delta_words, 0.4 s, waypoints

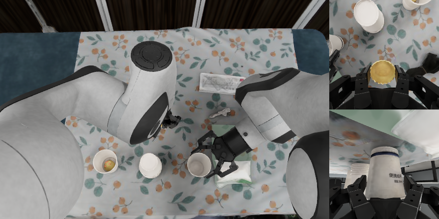R 114 775 117, -77 46 -45, 50 0 -87, 66. L -20 674 229, 0 100 0, -87 0 50, 42. Camera 837, 0 93 36, 100 0 0

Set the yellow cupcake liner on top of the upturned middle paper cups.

R right 0 L left 24 up 1 near 106 tipaway 0 close 40
